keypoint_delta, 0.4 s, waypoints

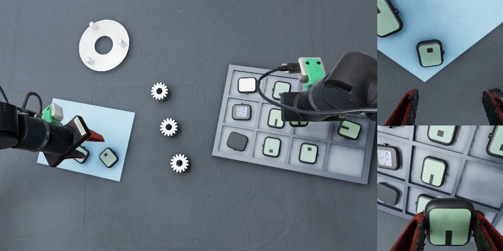R 62 741 128, -22 97 0, 97 22 2, 37. L -374 742 76, 22 98 -5, 79 -15 59, 55. Camera 852, -21 97 15, 98 21 0

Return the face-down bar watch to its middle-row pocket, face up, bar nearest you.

R510518498563518508538494489 L518522481444517514459496508
